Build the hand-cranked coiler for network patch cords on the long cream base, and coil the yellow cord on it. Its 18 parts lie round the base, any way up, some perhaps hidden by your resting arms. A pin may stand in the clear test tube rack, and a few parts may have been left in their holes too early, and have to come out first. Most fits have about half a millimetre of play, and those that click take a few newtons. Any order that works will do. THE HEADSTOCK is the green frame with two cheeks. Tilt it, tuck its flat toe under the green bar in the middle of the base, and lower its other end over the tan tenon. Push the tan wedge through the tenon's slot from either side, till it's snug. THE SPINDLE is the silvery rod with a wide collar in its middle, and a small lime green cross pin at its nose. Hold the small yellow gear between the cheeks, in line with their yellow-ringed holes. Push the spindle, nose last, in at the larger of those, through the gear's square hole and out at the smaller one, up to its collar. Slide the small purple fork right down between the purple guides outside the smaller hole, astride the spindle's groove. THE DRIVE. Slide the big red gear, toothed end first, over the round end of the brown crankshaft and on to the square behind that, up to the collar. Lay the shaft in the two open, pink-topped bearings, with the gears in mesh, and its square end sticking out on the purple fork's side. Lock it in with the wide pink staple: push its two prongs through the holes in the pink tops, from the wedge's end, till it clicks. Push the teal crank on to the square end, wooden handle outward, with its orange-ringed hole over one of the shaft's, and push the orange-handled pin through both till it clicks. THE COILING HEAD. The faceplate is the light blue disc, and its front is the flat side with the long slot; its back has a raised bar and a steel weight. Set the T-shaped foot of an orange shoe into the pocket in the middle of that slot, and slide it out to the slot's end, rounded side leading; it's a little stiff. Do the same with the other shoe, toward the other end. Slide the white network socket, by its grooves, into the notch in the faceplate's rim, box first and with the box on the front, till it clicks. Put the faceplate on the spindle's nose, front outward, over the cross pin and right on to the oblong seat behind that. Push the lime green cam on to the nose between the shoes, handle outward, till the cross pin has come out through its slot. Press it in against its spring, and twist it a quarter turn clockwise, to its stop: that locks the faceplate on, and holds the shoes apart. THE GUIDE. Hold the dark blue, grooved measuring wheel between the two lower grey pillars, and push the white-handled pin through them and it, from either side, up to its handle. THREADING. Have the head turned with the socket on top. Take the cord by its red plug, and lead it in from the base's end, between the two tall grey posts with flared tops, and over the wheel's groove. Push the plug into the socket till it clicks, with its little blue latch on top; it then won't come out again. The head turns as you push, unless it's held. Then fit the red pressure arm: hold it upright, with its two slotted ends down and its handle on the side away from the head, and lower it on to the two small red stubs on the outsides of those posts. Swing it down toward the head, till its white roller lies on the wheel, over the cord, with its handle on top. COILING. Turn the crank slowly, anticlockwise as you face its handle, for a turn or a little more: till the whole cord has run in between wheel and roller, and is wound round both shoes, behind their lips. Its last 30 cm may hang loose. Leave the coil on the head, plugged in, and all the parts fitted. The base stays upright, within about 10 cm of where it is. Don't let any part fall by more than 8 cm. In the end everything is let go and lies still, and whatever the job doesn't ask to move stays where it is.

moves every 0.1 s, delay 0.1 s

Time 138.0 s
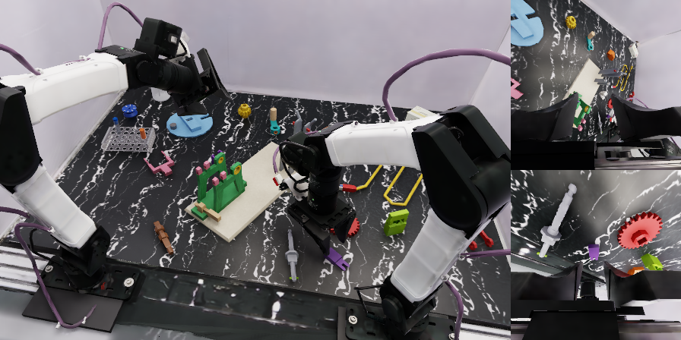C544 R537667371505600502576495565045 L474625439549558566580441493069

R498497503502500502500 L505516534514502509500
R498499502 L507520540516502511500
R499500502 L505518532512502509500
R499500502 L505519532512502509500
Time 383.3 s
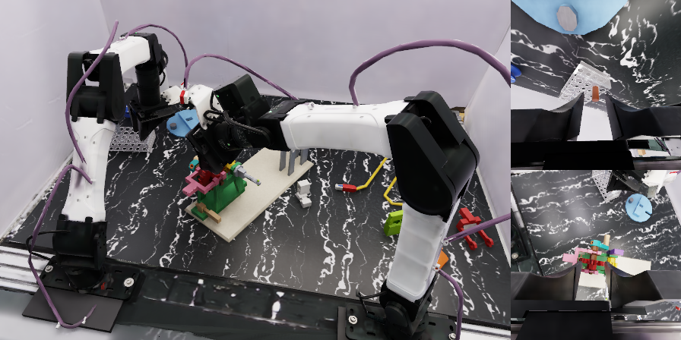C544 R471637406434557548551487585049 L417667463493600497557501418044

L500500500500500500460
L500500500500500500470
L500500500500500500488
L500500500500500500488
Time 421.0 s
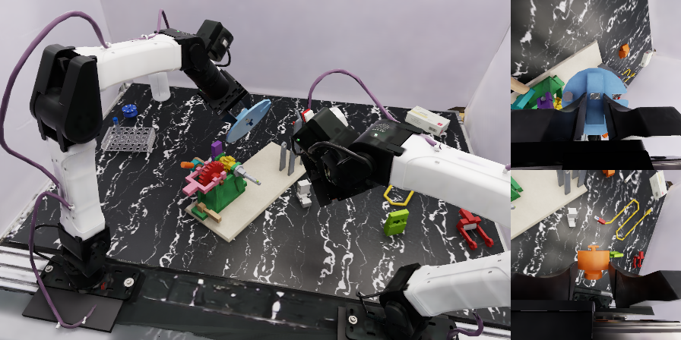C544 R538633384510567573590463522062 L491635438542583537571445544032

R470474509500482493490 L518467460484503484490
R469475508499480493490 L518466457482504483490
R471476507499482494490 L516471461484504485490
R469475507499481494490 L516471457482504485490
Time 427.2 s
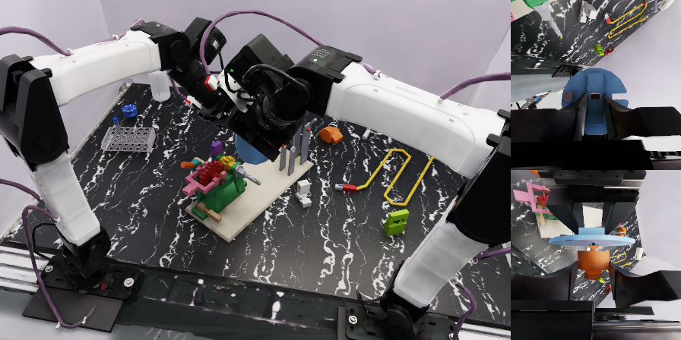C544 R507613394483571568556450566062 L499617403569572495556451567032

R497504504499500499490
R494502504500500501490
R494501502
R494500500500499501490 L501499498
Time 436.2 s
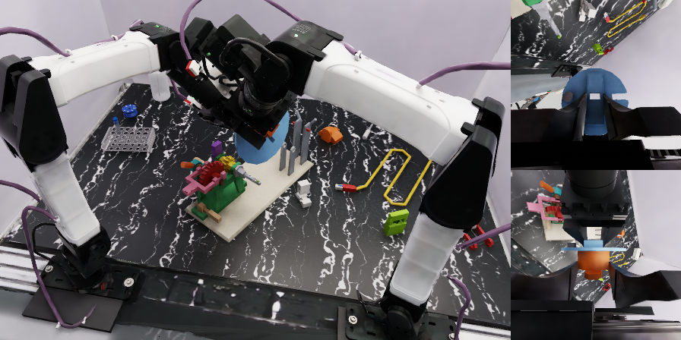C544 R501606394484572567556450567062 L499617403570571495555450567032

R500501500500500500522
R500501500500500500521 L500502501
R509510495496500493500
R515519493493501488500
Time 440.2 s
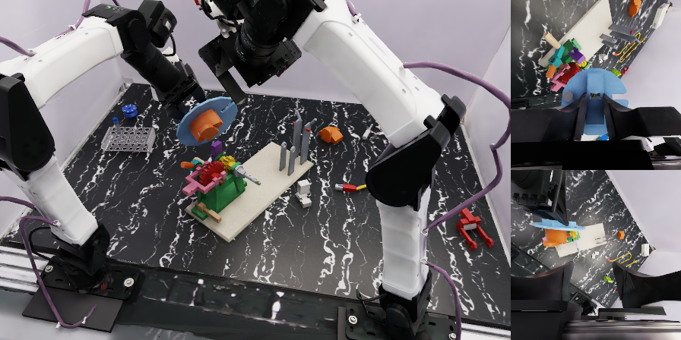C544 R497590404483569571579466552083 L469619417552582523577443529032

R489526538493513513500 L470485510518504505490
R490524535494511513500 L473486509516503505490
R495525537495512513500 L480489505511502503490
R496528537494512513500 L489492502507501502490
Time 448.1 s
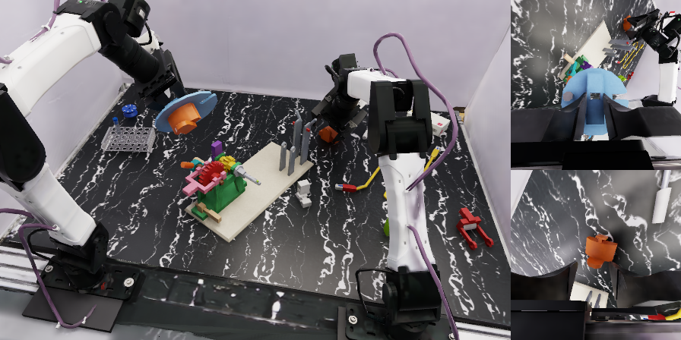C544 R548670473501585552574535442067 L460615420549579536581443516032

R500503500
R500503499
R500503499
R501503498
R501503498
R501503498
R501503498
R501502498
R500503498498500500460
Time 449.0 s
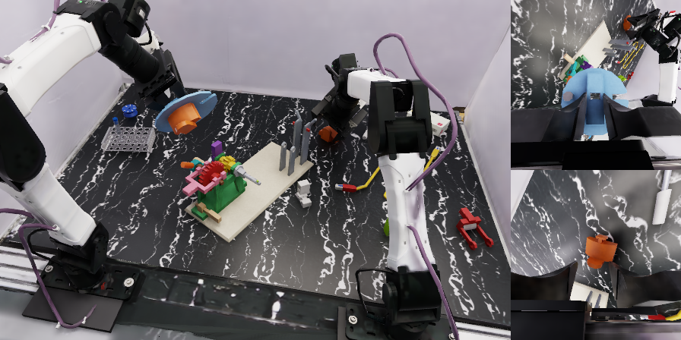C544 R548670473501585552574535442067 L460615420549579536581443516032

R500502498498500500460
R500501498499500500460
R500499498499500500467
R500500498499499500467
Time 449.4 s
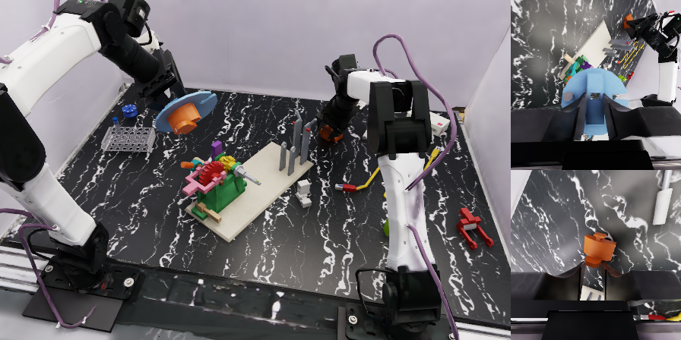C544 R548671473501585552573535442034 L460615420549579536581443516032

R500499498499500500467
R500499498
R500499498
R500499498
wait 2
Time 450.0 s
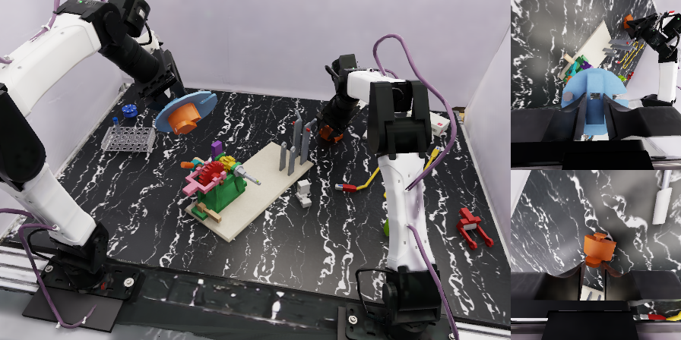C544 R548671473501586551573535441034 L460615420549579536581443516032

hold
hold
hold
R500487494497499500490
R500475488495499500490
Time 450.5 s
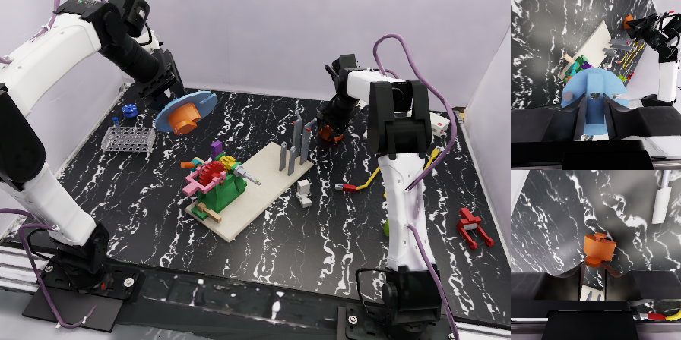C544 R548671472501586551573534441034 L460615420549579536581443516032

R498461493498497500490
R495451503504495501490
R494450509508494501490
R487454512513487501490 L500499502501500500490
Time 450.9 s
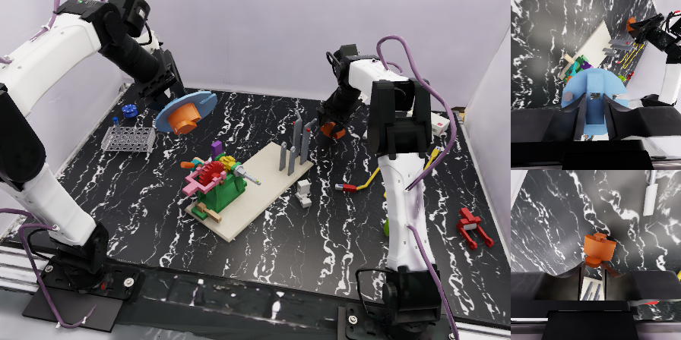C544 R548662471501588547574531440034 L460615420549579536581443516032

R482458512516481501490 L500498505503500500490
R477458510519475501490 L504497505510504501490
R474453510522471501490 L509496505518508502490
R472448511525469501490 L511496502524511503490
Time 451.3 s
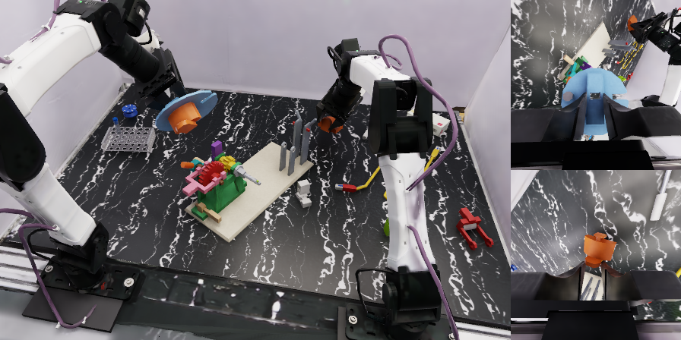C544 R546661470493587550582533454034 L461615421550578538581442511032

R471446513527468501490 L512497498528513503490
R472447512528468500490 L510495498530513503490
R472450510528468499490 L509494501531512503490
R473451508529469499490 L510494503531512504490
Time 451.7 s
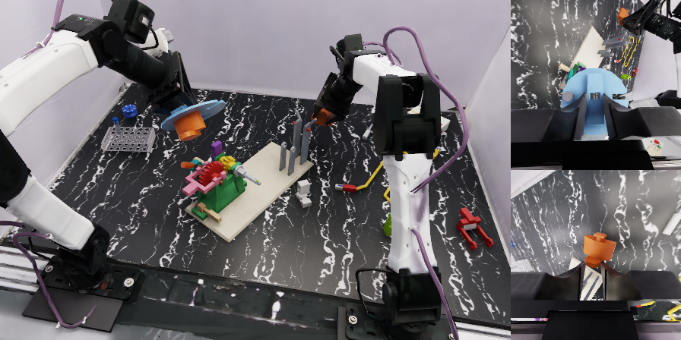C544 R541655470479579557590538480034 L465615418555569547582444486032

R473450507530469498490 L510494504530511504490
R472448505531469498490 L510494505530511503490
R472446505533469497490 L510494504530511503490
R471446503534470497490 L510493504531511503490
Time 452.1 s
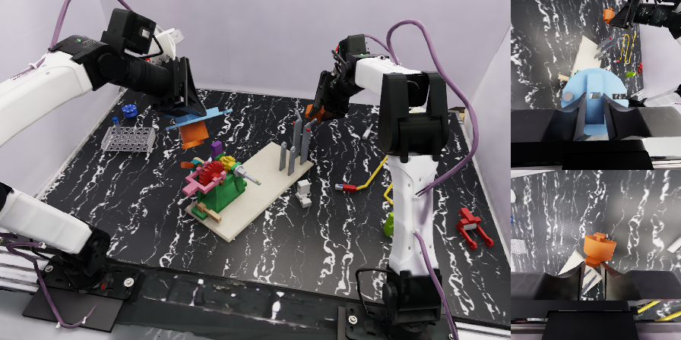C544 R538651468466571561592537508034 L468615416561559554580452463032

R471446501534470497490 L511491504531511502490
R471446499535470497490 L511490504532511502490
R470446498535470497490 L511490504532510501490
R470447496536470496490 L512489503532510501490
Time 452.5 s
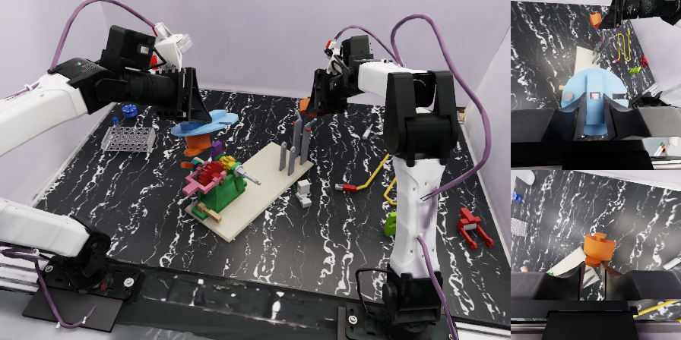C544 R534647466454562564589531534034 L472616413567547557574466442032

R470446494536471496490 L512488502532511501490
R471447492537471496490 L512487503532511500490
R472447490537472496490 L511486503533511500490
R473447489538473496490 L512486501533511500490
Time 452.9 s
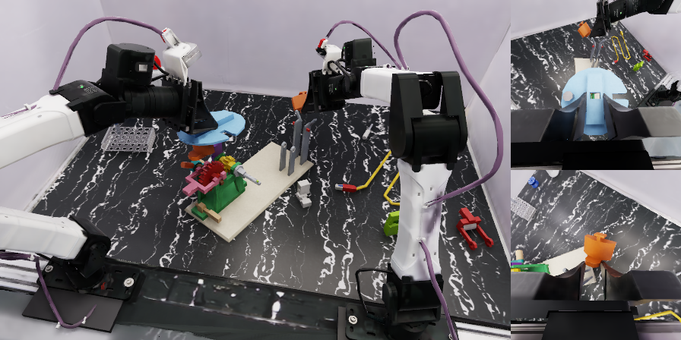C544 R530642462442551564580518558034 L475617412574535557565483426032

R473447487538473495490 L513485500533511500490
R473447485538474495490 L513484498533512499490
R473448483538474495490 L513485498532512499490
R474449481538474495490 L513485496532513498490
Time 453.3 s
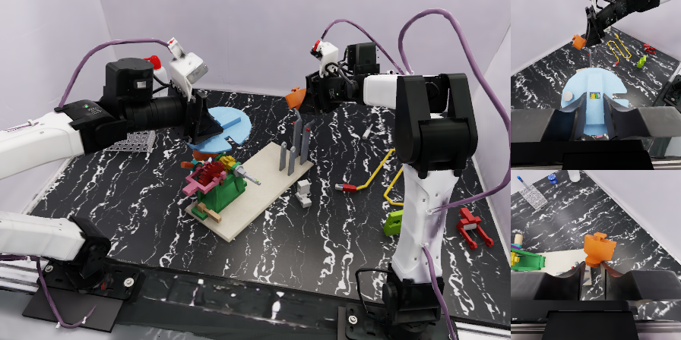C544 R527638458433541562568500574034 L479617410580524555555504417032

R474450479538475496490 L514484494532513498490
R475452477539475496490 L514484493533514498490
R474453474539475496490 L513483492533514498490
R475453473539476496490 L513483492533514498490
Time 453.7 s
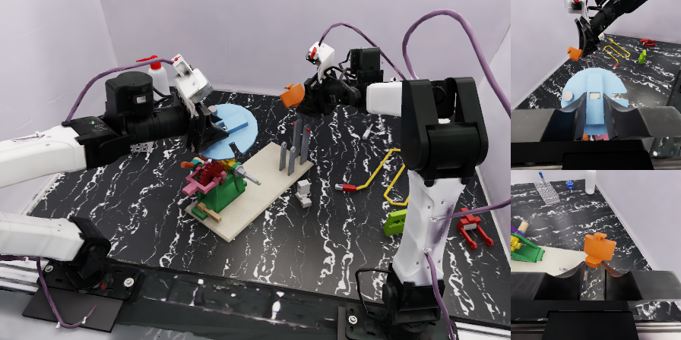C544 R524633453424531557553480582034 L483617408587514547543526413032

R476453472539477496490 L513483491533514498490
R477454470540477496490 L513484490533514498490
R478455468540477495490 L513487490532514498490
R478457466540478495490 L513490491531514499490
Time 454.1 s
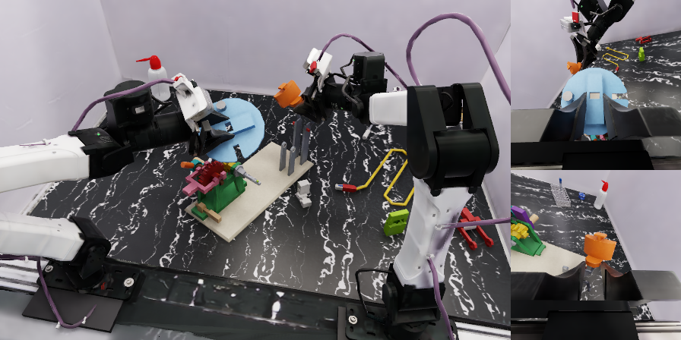C544 R521628446416521550538457582034 L486615406593504537531548418032

R479459464539478496490 L512492492531514499490
R479461462539479496490 L512492491531514499490
R480463460539479496490 L511492490532514499490
R482464459540480496490 L510493490531513499490
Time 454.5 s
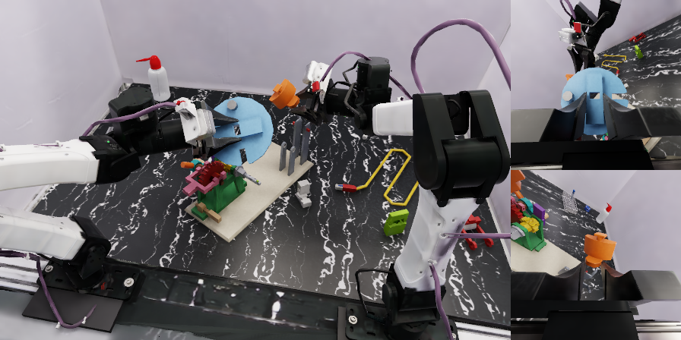C544 R518625440411514543526439575034 L490616403597500524519564426032

R482465457540480497490 L509494490531513499490
R484467455540480497490 L509496491531513499490
R484469453539481497490 L508498491530513500490
R485472451539481497490 L508499492530513500490
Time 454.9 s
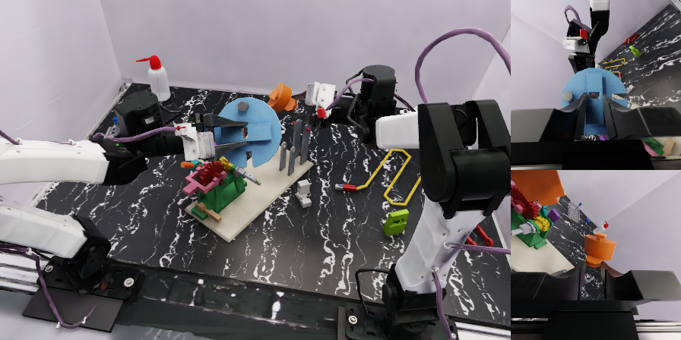C544 R516621431406508533514420559034 L494616400600498509507581442032

R486475450539482497490 L507500492529512500490
R487478452538482497490 L507500493529512500490
R488481455536484498490 L507499494527511500490
R489482462531486499490 L505496496523509499490
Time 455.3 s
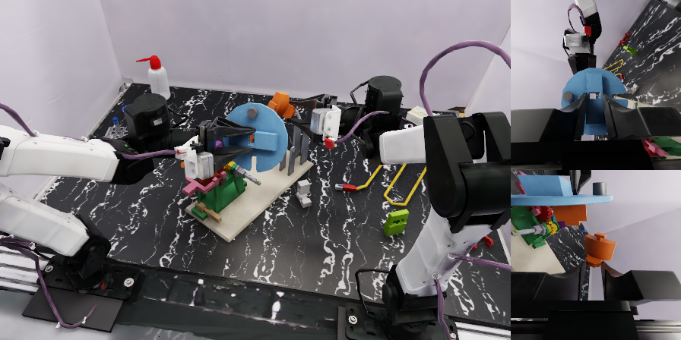C544 R514618419402503521505406533033 L497619397600501494497593463032

R491489470523489499490 L504491499519506498490
R492494477517492499490 L503489502515503497490
R493498480513494500490 L503489505512502497490
R493500482510494500490 L502492506509501498490
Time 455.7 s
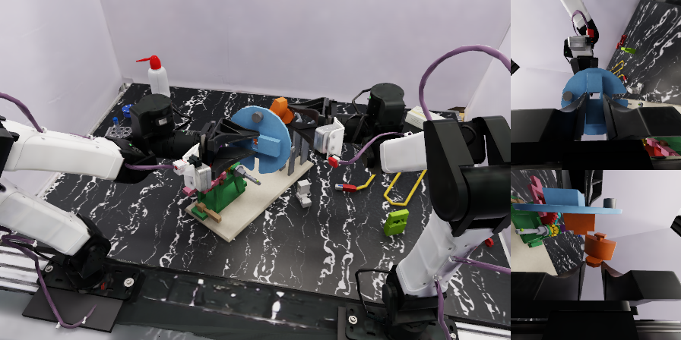C544 R513618415401501516502402522033 L499618395599502487495597476032

R494501483508494500490 L502492506508500498490
R494501485508495500490 L502491506508500498490
R494505486506495500490 L502491505508500498490
R494506486505496500490 L502493506506500499490
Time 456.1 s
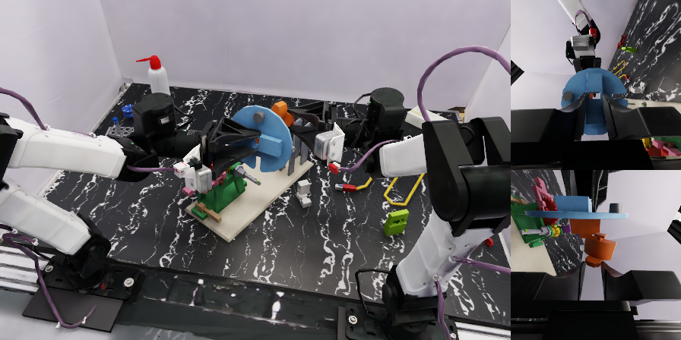C544 R513619414401501515502402519033 L499618395599502485495598481032

R494503488505496500490 L501494505505499499490
R494501488505496500490 L500495505503499499490
R495500489505496500490 L500496505503499499490
R495500489505496500490 L500496505
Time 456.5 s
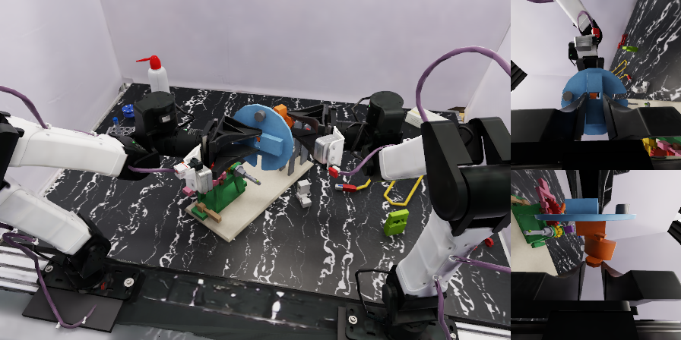C544 R513620413401501515502402519033 L500618395599502485495598483032

R495499489505496500490 L500496505
R495499491504496500490 L500496504
R496497494504497500490 L500498502
R498497497503498500490
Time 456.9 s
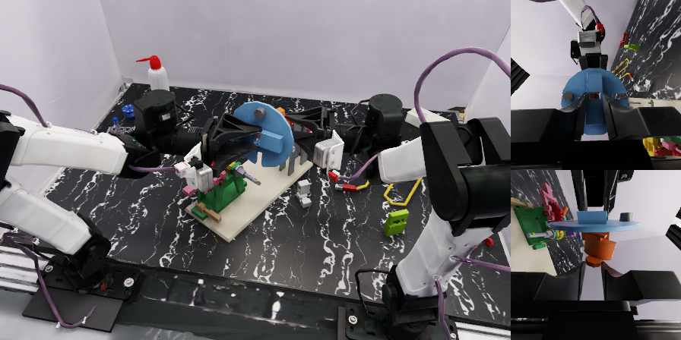C544 R512620411401501513501401517033 L500616397599502486496599485032

R500499498
hold
hold
hold
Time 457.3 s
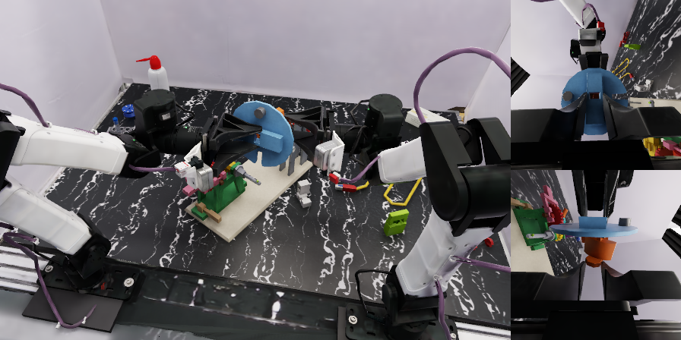C544 R512620411401500511501401514033 L500617397599502486496599485032

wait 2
R500502500498503499490
R500505500498504498490
R498502496499504498490
R497498494501504498490
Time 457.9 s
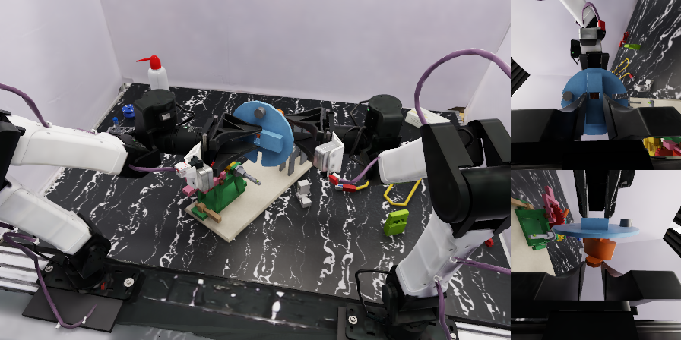C544 R511620410401501511500401514033 L500617397599502486496599485032

R498498496501504499490
R499499500500503499490
R500501502
hold
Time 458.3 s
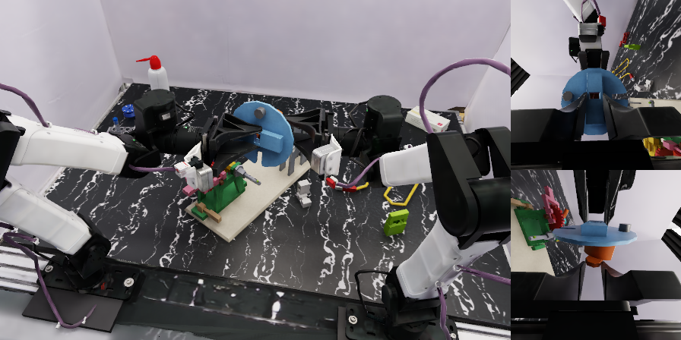C544 R511620408401502513500401513033 L500616397599502485496599485032

hold
hold
hold
R500498501
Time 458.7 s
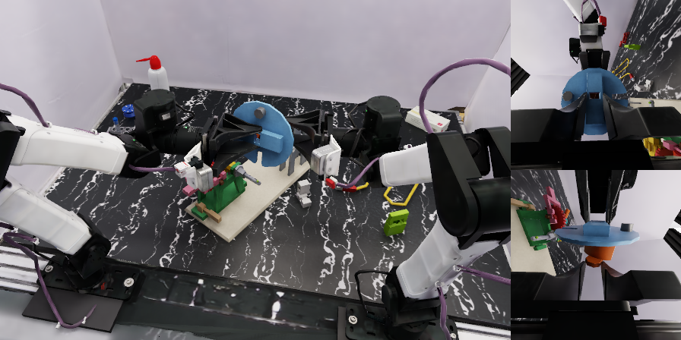C544 R511621409401503514499401514033 L500616397599502485496599485032

R500497501
R500497501
R499497500
R499498500
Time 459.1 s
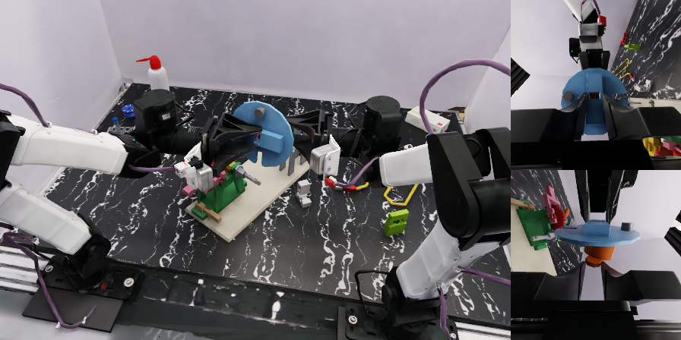C544 R511621409401503514499401514033 L500616397599502485496599485032

R500498500
R500498501
R500498501
R499498500
R497498499501499500490
R495498498
R494498498501497500490
R493497495501496500490
R493497493501495500490
R495498494501495500490
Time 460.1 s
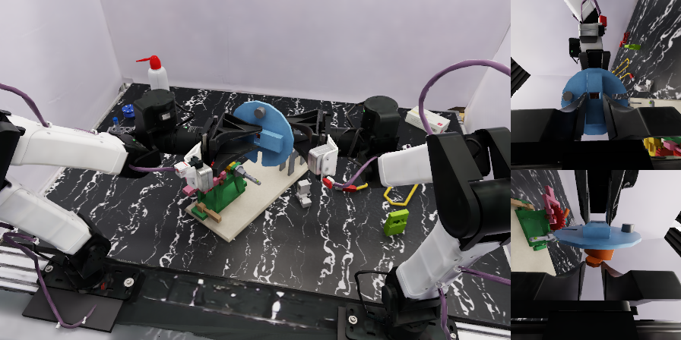C544 R510621409401503514499401514033 L500616396599502485496599486032

R497498495501496500490
R498497495501497500490
R498497495501497500490
R499497494501497501490
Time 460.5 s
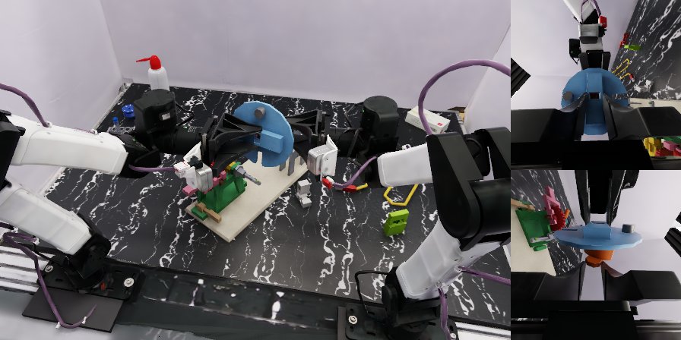C544 R510621408401503514499401514033 L500616396599502485496599486032

R499497494501497501490
R499497494501497501490
R499498494501497500490
R500498493501497500490
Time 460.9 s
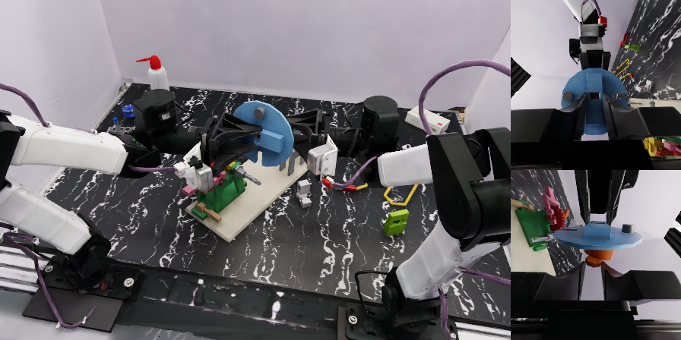C544 R510620408401503514499401514033 L500616396599501485496599486032

R500498493501497500490
R500498493501497501490
R501498493501497501490
R501499493501497500490 L499502501
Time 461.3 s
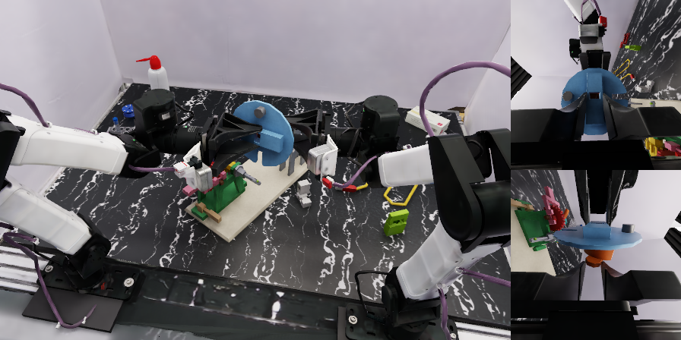C544 R510620408401503515499401514033 L500616396599501485497599486032

R501501492501497500490 L499502501
R501501492500497500490 L499502501
R501502492500497500490 L500502501
R500502492500497500490 L500502501
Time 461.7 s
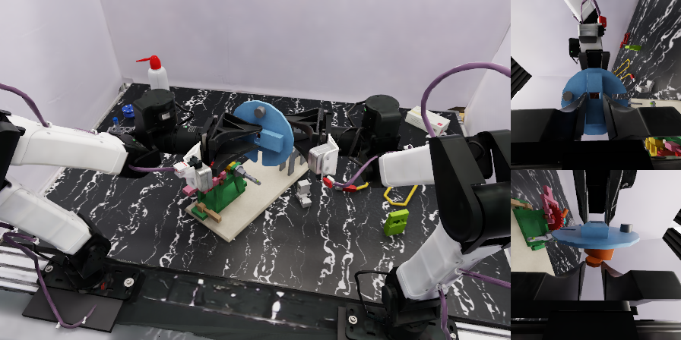C544 R510619408401502515500401513033 L500616396599501484497599486032

R501502491500497500490 L500502501
R501503492500497500490 L500502501
R500503492500497500490
R497502493500496500490
